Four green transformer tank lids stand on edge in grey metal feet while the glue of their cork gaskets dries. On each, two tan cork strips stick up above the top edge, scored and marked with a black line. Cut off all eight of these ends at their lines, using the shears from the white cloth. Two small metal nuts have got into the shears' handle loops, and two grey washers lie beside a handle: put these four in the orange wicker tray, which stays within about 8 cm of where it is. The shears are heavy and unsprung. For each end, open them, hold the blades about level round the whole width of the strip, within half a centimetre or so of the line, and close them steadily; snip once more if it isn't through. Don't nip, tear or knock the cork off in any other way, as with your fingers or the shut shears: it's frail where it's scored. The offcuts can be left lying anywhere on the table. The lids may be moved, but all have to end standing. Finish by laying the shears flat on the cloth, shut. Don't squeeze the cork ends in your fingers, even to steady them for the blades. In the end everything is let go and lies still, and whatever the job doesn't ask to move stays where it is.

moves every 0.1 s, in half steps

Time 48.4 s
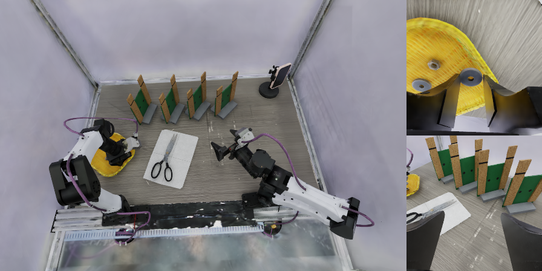C563 R513685343441498581581500559087 L397737338522597503538494408034

L474506534511486502490
L483508530511492502490
L487510523509494503490
L487512517507494501490
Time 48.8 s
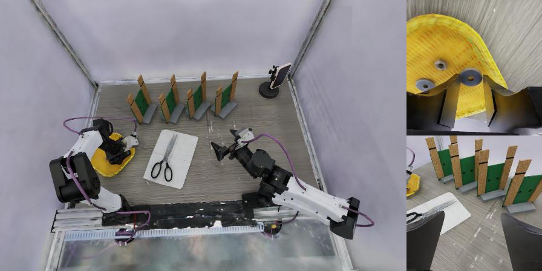C563 R513685343441498581581500559087 L396739341521597506541497409034

L489516512506494500490
L490518507504494501490
L492518503503494500490
L493512505
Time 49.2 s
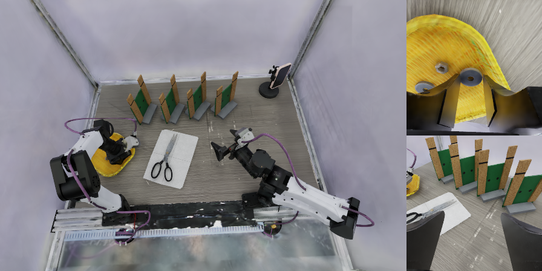C563 R513685343441498581581500559087 L395741341521597507542497409034

L493506505
L493502505
L493500502
L494500500
